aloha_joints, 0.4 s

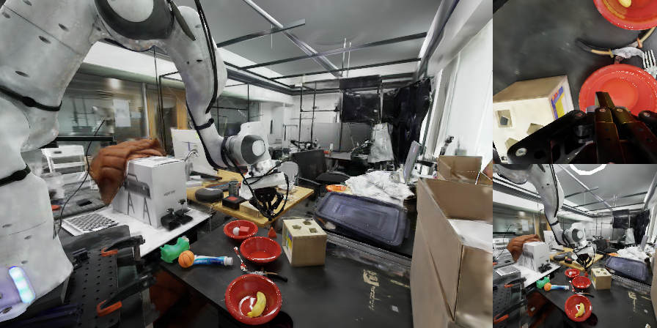R joints -19 34 13 -116 -36 157 -27, 624 -63 240, 15 -15 -98, -74 64 -21, 1. Camera 169 -563 574, 56 80 -20, 82 -57 0
[-0.330, 0.592, 0.225, -2.032, -0.626, 2.735, -0.470, 0.01]

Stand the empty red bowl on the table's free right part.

[-0.294, 0.613, 0.208, -2.023, -0.636, 2.739, -0.423, 0.46]
